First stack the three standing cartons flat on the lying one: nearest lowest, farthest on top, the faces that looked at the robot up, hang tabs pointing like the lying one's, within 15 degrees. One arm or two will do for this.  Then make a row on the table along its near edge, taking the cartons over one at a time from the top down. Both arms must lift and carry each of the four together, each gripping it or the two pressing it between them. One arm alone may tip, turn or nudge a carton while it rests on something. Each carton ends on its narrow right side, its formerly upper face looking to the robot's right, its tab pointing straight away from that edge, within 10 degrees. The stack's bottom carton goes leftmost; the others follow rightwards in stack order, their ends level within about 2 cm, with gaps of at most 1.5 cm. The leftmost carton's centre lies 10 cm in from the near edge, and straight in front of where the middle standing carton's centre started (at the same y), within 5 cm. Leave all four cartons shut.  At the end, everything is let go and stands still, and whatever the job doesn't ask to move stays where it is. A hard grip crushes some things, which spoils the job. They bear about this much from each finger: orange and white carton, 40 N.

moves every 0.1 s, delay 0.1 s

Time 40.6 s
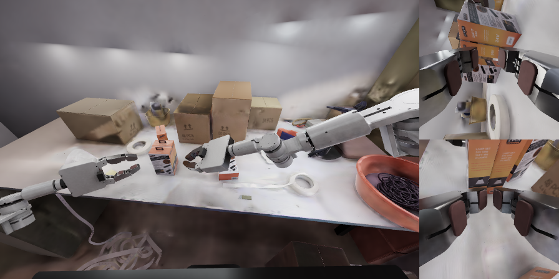C538 R469640379427558537530478593023e623540324 L404638377585511551499598482051e320602242 E500537

R499500500 L499500501
R498500500 L499501501
L498501502
hold
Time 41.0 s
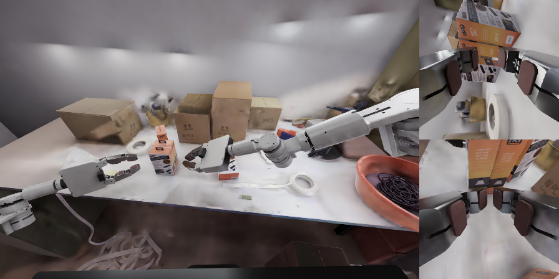C538 R469639379427558537530478593024e623540324 L403639377585511552498598481051e320602242 E500537

hold
hold
hold
hold
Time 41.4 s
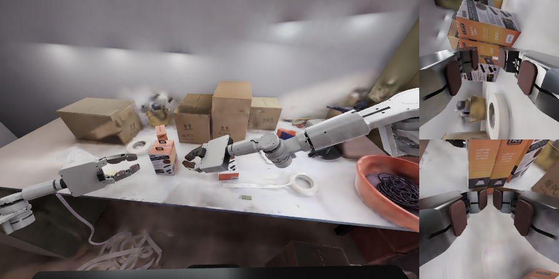C538 R468639379427558537530478593024e622540324 L403639378585511552499598481051e320602242 E500537

hold
hold
hold
hold
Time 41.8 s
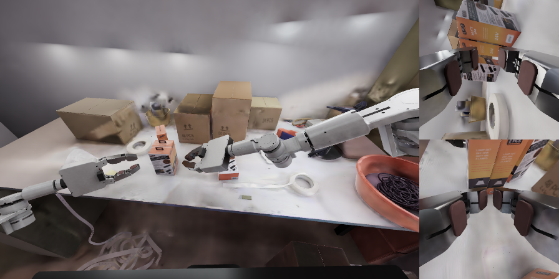C538 R468639379427558537530478593023e622540324 L403639378585511552499598481051e320602242 E500537

hold
hold
hold
hold
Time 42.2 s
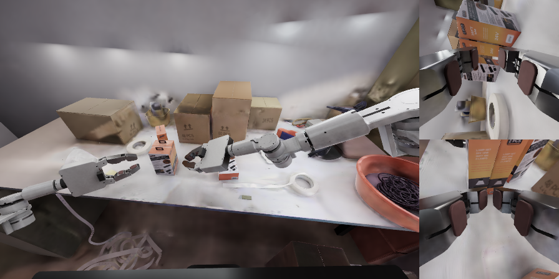C538 R468639379427558537530478593024e622540324 L403639378585511552499598481051e320602242 E500537

hold
hold
hold
hold
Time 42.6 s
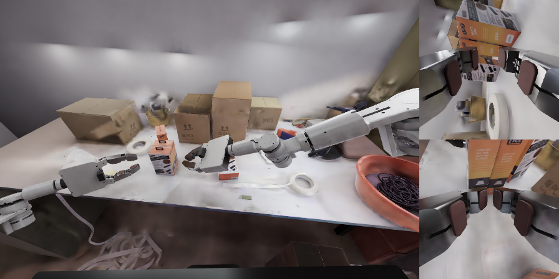C538 R468639379427558537530478593023e622540324 L403639378585511552499598481051e320602242 E500537

hold
hold
hold
hold
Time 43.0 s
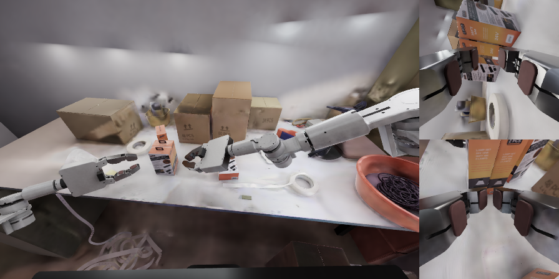C538 R468639379427558537530478593023e622540324 L403639378585511552499598481051e320602242 E500537

hold
hold
hold
hold
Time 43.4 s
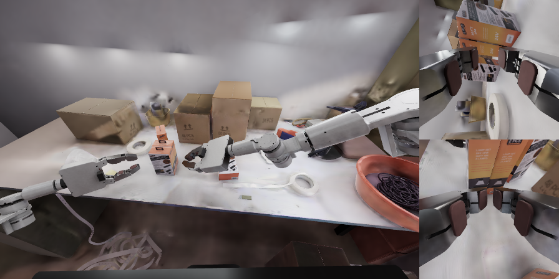C538 R468639379427558537530478593023e622540324 L403639378585511552499598481051e320602242 E500537

hold
hold
hold
hold
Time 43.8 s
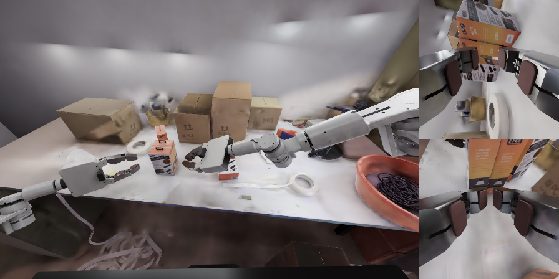C538 R468639379427558537530478593024e622540324 L403639378585511552499598481051e320602242 E500537

hold
hold
hold
hold
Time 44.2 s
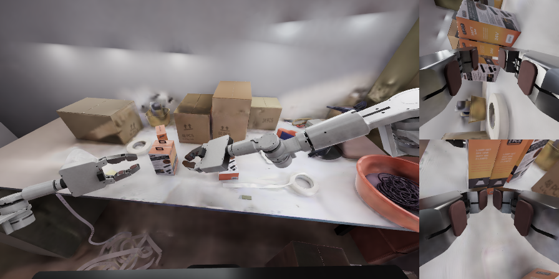C538 R468639379427558537530478593024e622540324 L403639378585511552499598481051e320602242 E500537

hold
hold
hold
hold
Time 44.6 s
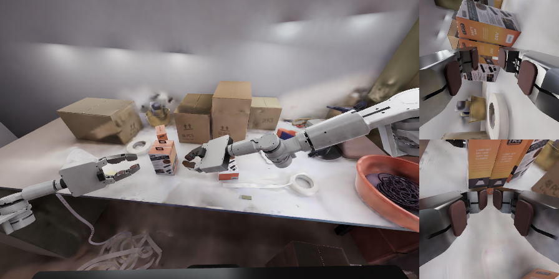C538 R468639379427558537530478593024e622540324 L403639378585511552499598481051e320602242 E500537

hold
hold
hold
hold
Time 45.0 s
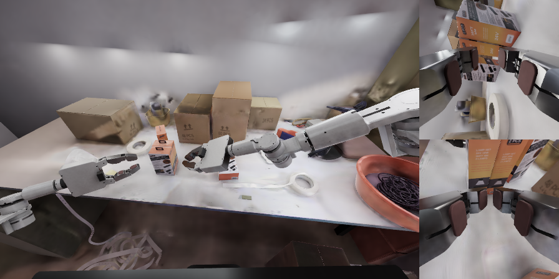C538 R468639379427558537530478593024e622540324 L403639378585511552499598481051e320602242 E500537

hold
hold
hold
R496500501 L506497499497496505500
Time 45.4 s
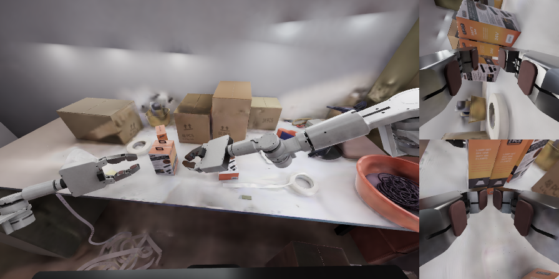C538 R468639379427558537530478593024e622540324 L403639378585511552499598481051e320601242 E500537

R492501502 L511494498494493511500
R492501501 L509493494495496509500
R493501501 L509497497498499504500
R491501501 L512499503
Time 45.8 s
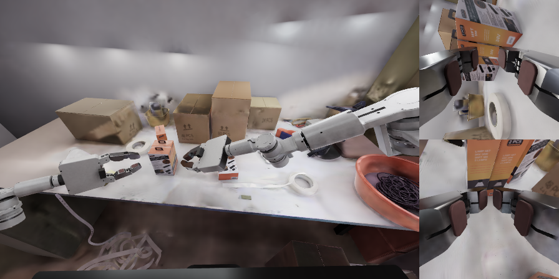C538 R466640380427558537530477593024e619541325 L406637377579523556490596475051e316592235 E500537

R490502501 L515499503499500502500
R490502501501501500500 L515499503498499502500
R494501501 L509498501
R495501499 L507501503502502498500
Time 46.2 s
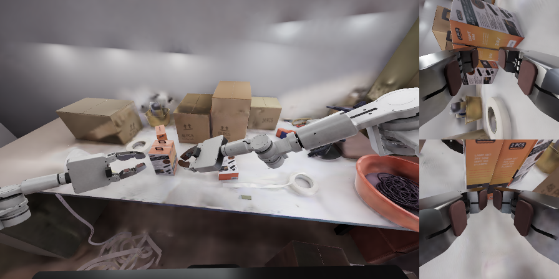C538 R462640381428557539531477592023e616541325 L413637378578526556488595473051e316592237 E500537

R494501501 L510503506504503495500
R492501501 L512504507504503494500
R492502501 L512505507504503493500
R494501501 L509504506503502495500
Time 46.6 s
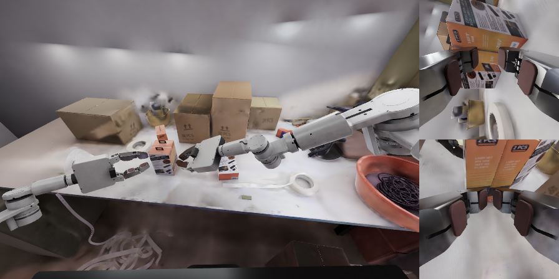C538 R459640381428557539531476592024e613542326 L416639380582518554493597478051e319599240 E500537

R497501500 L506503504502502496500
R498501500 L504502503502502496500
R494500500 L507501503
R490500501 L511500500
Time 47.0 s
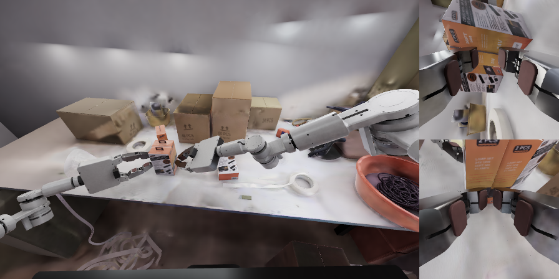C538 R458641382428557539531476592024e611542326 L419640382584512552498598482051e323606244 E500537

R493500500 L507500499
R495498499 L505500497
R493497498 L506499495
R495497498 L504499496
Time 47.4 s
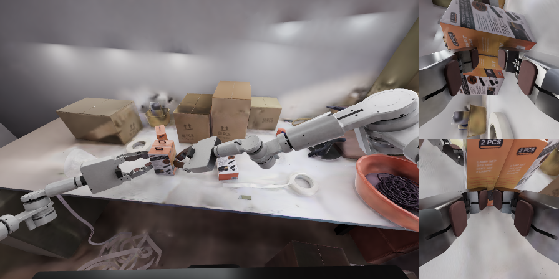C538 R455641382428558539531477592024e609542326 L421639382584511553498598482051e323606244 E500537

R498497497 L501497497
R499496497 L501496496
R499492494 L501493494
R499490491 L500490491
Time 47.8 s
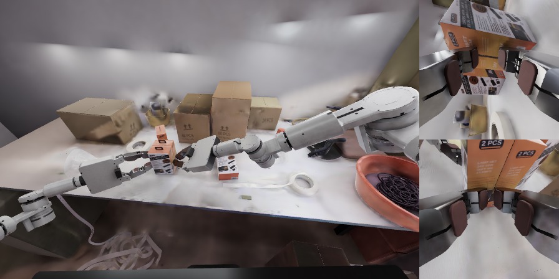C538 R455640382428558539532476592024e607540326 L421638381584511553498598482051e322605243 E500537

R499492494 L500493493
R499493494 L500494494
R498490492 L500491492
R498491493 L500493493
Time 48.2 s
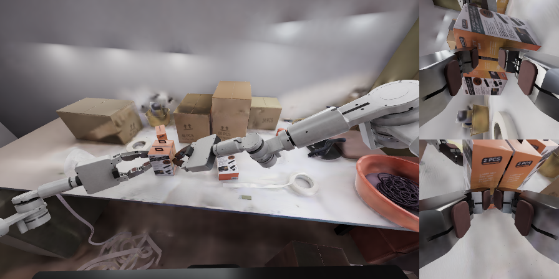C538 R455637379429558540532476592023e607537325 L421634379584511553498598482051e321603240 E500537

R499496496 L501497496
L501499498
hold
hold
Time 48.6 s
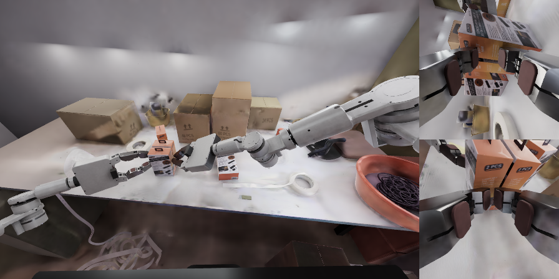C538 R455635378428558540532476592023e607535324 L421633377584511553498598482051e320601238 E500537

hold
R504501500 L496500503
R509503501 L492501505
R507507504499498501500 L492506505
R505511507499497500500 L495510505
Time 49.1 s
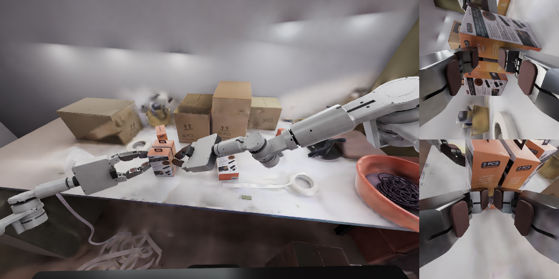C538 R456636377428557538531477592025e609536324 L420634377584511552499598482051e320602239 E500537

R504509508 L497509504
R500508506499498500500 L499508503499499499500
R498509506499497500500 L500509503
R498509507 L501509502
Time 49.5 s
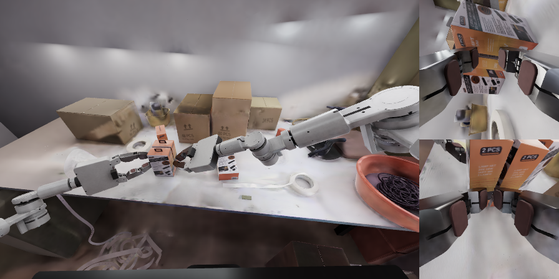C538 R456640379426558534527478594025e611540326 L419637379584511553499598481051e321604241 E500537

R496505504 L503505501
R495502501 L505501501
R494498499 L507499498
R493497498 L507499495
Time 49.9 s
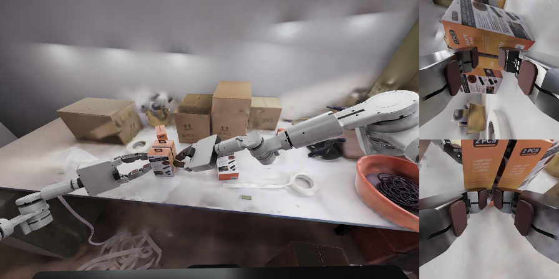C538 R455641381426558534526478594024e610543326 L420639380584511553499598481051e322605241 E500537

R493497498 L506500495
R496496498 L503498497
R499495497 L502496497
R499492495 L501493495
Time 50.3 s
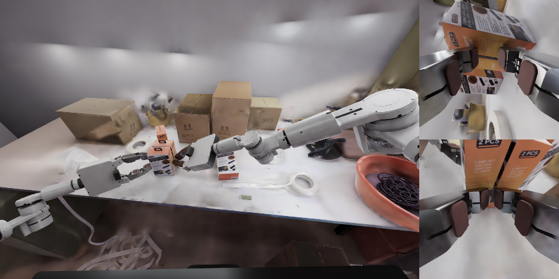C538 R454641382427558535527478594023e608541326 L420639379583511554500598481051e321605240 E500537

R499489493 L501490493
R499487493 L501489492
R499486493 L501488492
R499491496 L501493495
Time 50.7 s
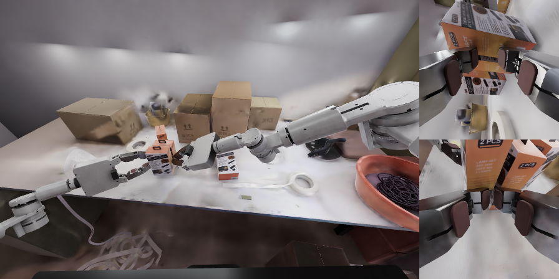C538 R454637379427558535527478594023e608537325 L421634377583511554500598481051e320602238 E500537

R499496498 L501499498
hold
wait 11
R504497498499499500500 L507498497497500500500
R510495497 L512496495495500500500
